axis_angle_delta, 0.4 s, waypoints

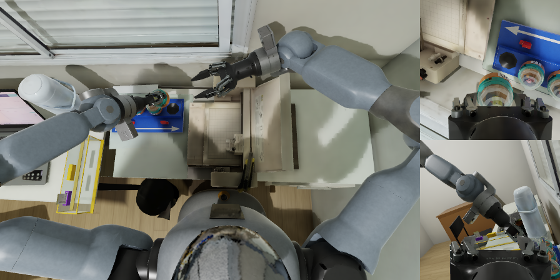R 446 86 359, -30 94 -18, 89 21 -40, 73. L 483 240 197, 49 -25 -83, -16 92 -37, 64. Camera 145 9 1002, 22 5 -97, 1 -100 -5

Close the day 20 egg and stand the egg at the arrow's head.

right position: -0.3 -2.5 0.1; rotation: 0.89 0.06 -0.46 4.2; gripper: 7.4
left position: 1.7 -1.5 -3.3; rotation: 0.62 0.48 0.62 17.5; gripper: 2.2
